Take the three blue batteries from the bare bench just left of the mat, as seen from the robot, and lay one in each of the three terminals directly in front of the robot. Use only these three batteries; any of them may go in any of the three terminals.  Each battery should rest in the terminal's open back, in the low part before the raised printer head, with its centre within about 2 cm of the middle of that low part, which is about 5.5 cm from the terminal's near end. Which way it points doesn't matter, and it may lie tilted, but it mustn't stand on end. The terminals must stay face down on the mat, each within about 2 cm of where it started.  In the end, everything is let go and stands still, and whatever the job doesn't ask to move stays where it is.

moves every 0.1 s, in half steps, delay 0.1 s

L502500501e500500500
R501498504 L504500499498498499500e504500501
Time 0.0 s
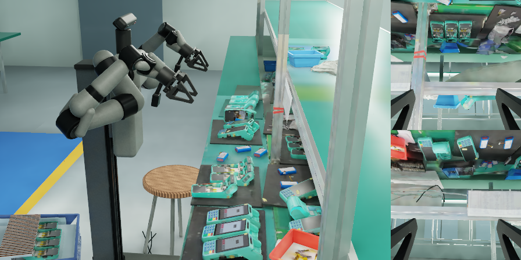C519 R505606626579560489513501599089e407620603 L518609755577563493507502600089e426620798

R501496504 L512500501494496500500e506502502
L519500506489494501500e510502503
L524498509487492500500e512504503
L530496513485490500500e516506503
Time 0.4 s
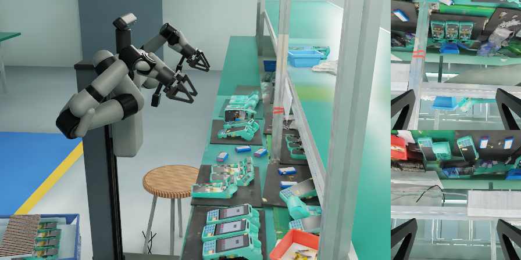C519 R505606626579560489513501599089e407620603 L521610756576564491505508600089e428621799

L537494517481488501500e518506503
L542496519479486500500e520506504
L546498520479484502500e522506504
L547502518476484503500e524508505
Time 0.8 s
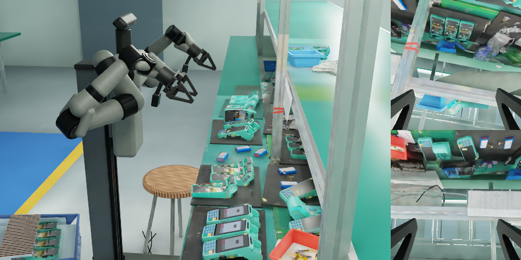C519 R505606626579560489513501599089e407620603 L529611759576564489496522597089e431622799

L553504520474482503500e526508503
L555508520474480505500e528510504
L555512518473480507500e532508503
L557514519472480509500e534508504
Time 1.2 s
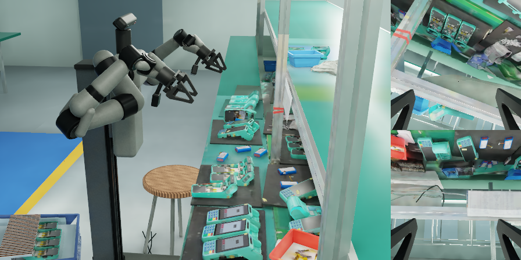C519 R505606626579560489513501599089e407620603 L538614762574566486484537591089e436624800

L559520517472478511500e535508502
L559524513474478511500e537508502
L558530507474478511500e537508501
L556534502475480514500e538506499
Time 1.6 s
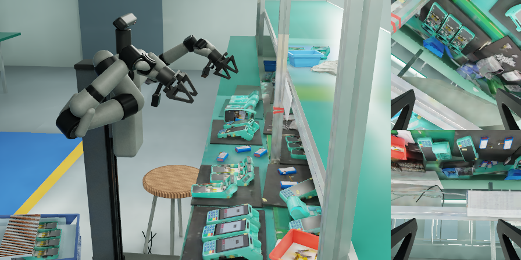C519 R505606626579560489513501599089e407620603 L551622765569570483465553577089e444626800

L553540497475480515500e540504499
L550542492476480518500e540502497
L546548484480480519500e540502497
L542550479482482520500e543500496
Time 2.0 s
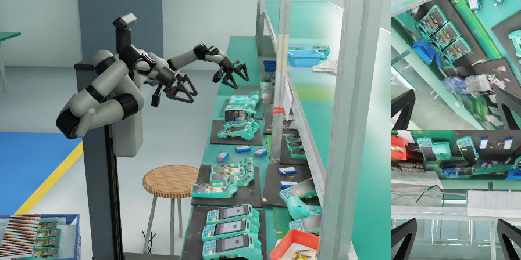C519 R505606626579560489513501599089e407620603 L561633762561577479447558562089e451627800

L536550471484484520500e542498493
L530554467485482523500e542498493
L524554459489484524500e542496492
L517554455491486522500e540494491
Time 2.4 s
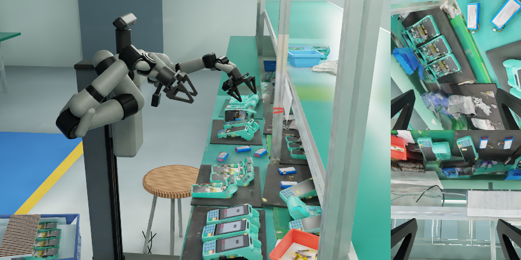C519 R505606626579560489513501599089e407620603 L566647754549584477431553549089e459627798

L509554455494488521500e536492492
L501554452496488522500e534490491
L493554452497488524500e534490489
L487550452500490523500e533488489
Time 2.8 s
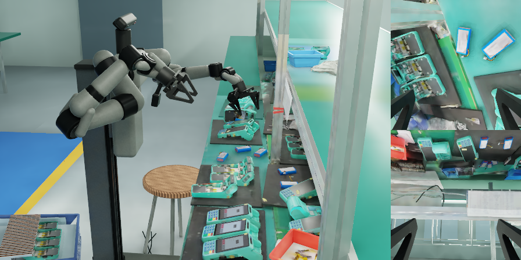C519 R505606626579560489513501599089e407620603 L565661744534591476419541541089e466625796

L482546455505492520500e531486488
L475546457507492519500e528486489
L470542460507492519500e526486489
L468540466508494517500e524484490
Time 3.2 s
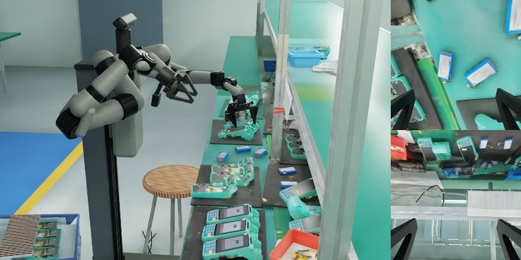C519 R505606626579560489513501599089e407620603 L558673734520596481411526538089e471623794

L467536470508494515500e524484490
L464534475511494514500e521484492
L464528479511496512500e519484491
L465526485511496512500e517484492
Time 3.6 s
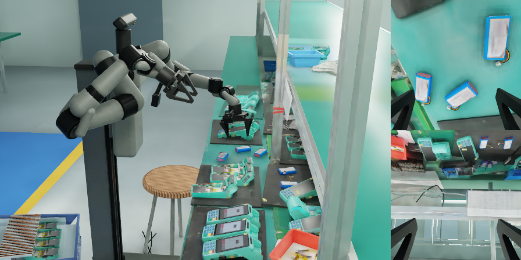C519 R505606626579560489513501599089e407620603 L551681729510599487408515538089e475621792

L467522490512496510500e515486492
L469520493510496507500e512486493
L471516493509498505500e510488495
L475512499509498505500e509488496
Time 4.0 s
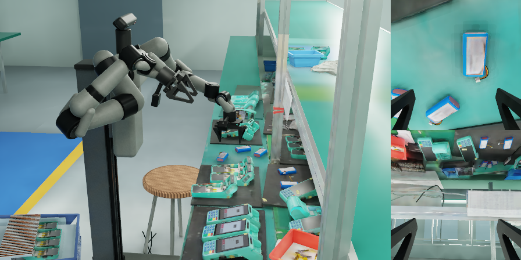C519 R505606626579560489513501599089e407620603 L542686726503600494407505537089e477618791

L481508501507498504500e507490496
L487506500506496502500e507492496
L491504502506498502500e505494497
L496502501e502496499
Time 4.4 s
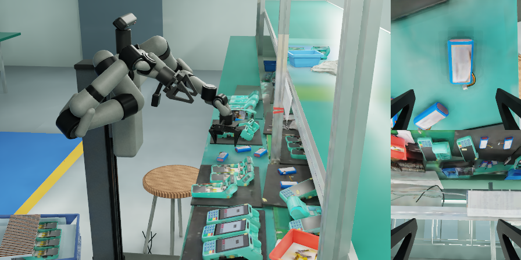C519 R505606626579560489513501599089e407620603 L537689726499600499407499537089e479617790

L501498502e502498501
L503498503
L503498503
L503498503
L503498503
hold
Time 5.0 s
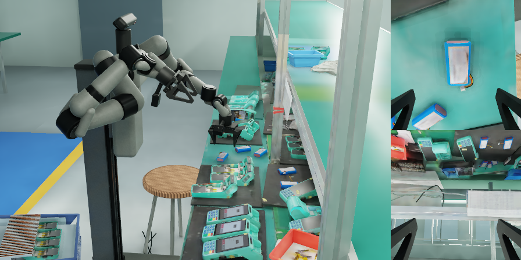C519 R505606626579560489513501599089e407620603 L537689726499600500407499537089e479616790

hold
hold
L495510494501498498469
L487520488501498498469
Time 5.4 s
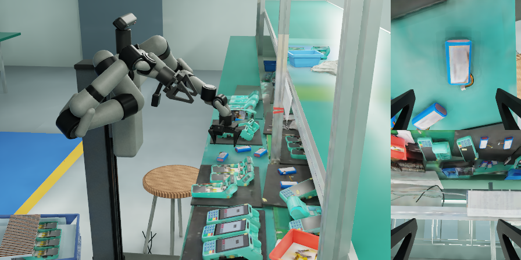C519 R505606626579560489513501599089e407620603 L538689726500600501407500536077e479617790

L483536480498500501481
L487546481
L492550491e503518488
L492550491e503516488
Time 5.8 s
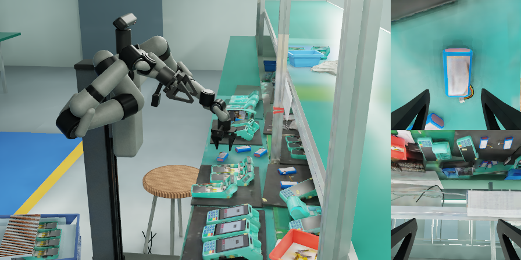C519 R505606626579560489513501599089e407620603 L536695724500600501406500535056e479620788

L495540494
L500530492
L498518491498502499491
L498510493500502500491
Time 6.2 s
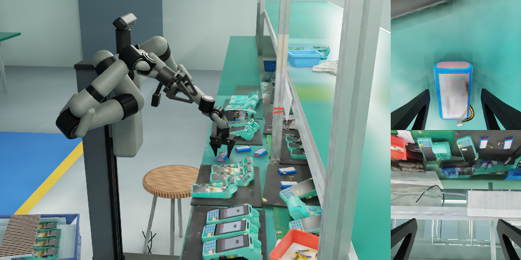C519 R505606626579560489513501599089e407620603 L534703724499600501406498534054e479622787

L500504494498502499470
L501502496498502499476
L499504498498502499488
L497504495500502500489
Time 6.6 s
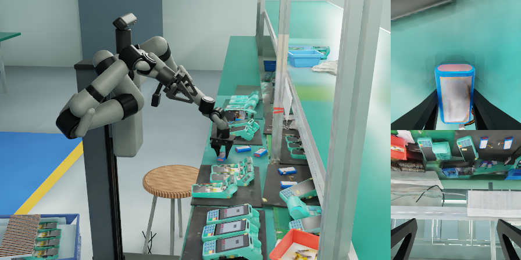C519 R505606626579560489513501599089e407620603 L535703724499600501406499535035e479623786

L499504496500500500489
L501502498498500499489
L501482498
L499462496
L497436482500514500490
L502420473500528500490
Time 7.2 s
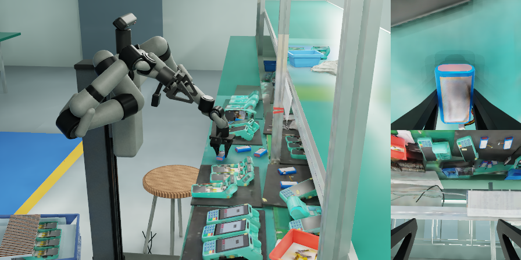C519 R505606626579560489513501599089e407620603 L534700723499600500407499537035e479621787

L504432457501546498490
L499454448500558500490
L495476440502562501490
L500484435500562500490e536484469
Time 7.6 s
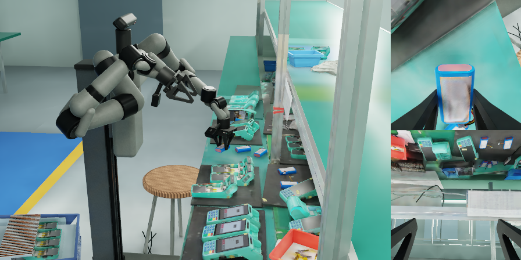C519 R505606626579560489513501599089e407620603 L535689714499600500424500565035e483616786

L498490435500562500490e540484464
L503490432501562498490
L505490426499560498490
L502492428499562498490
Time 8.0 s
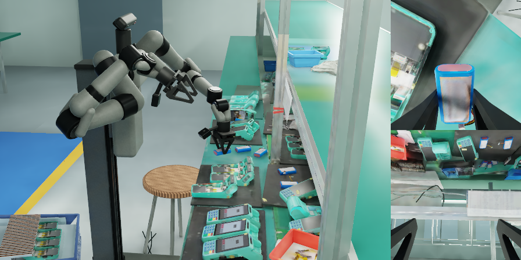C519 R505606626579560489513501599089e407620603 L534688702499600501459499591035e490614779

L500498429501560498490
L501500425501558498490e544492429
L498506435501538498490e537492438
L502508444499520498490
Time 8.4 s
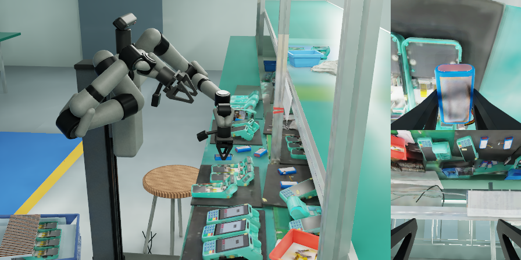C519 R505606626579560489513501599089e407620603 L533690688499600502499498600035e497616768

L502506471499508498490
L503500488
L501498496
hold
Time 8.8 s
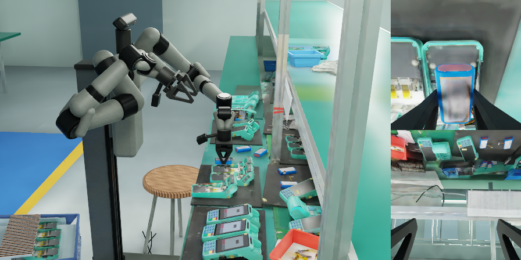C519 R505606626579560489513501599089e407620603 L534691684500600501503499600035e499616763

hold
L499516498500498500490
L496532493
L496536493
L494530492
L497516495500498500514
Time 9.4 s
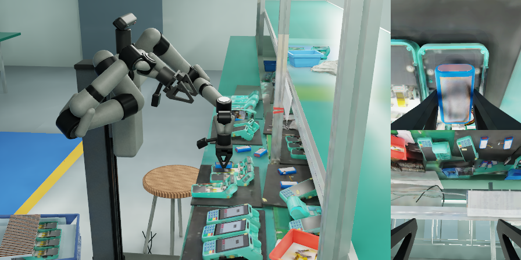C519 R505606626579560489513501599089e407620603 L534696684500600501502499600035e499618762

L499506496500498500513
L497500495500500500510e503492497
Le505490497
hold
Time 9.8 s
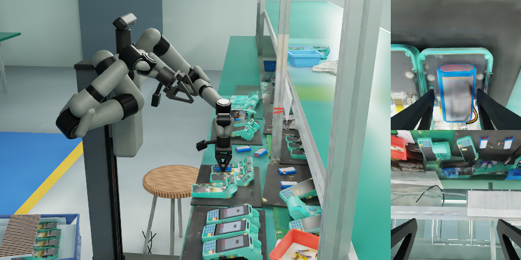C519 R505606626579560489513501599089e407620603 L533697683500600501502499600046e499619761

L505498497
hold
hold
hold
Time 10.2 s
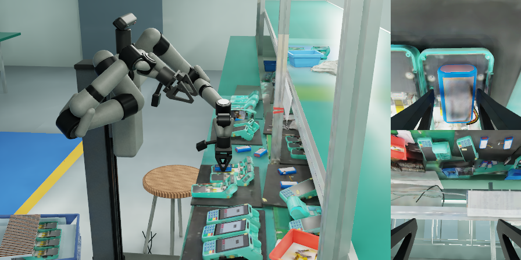C519 R505606626579560489513501599089e407620603 L533697683500600501502499600046e499618761

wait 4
L501480504
L502460507
L519452543501498498500
L531458578502494499500
L550478621502484499506
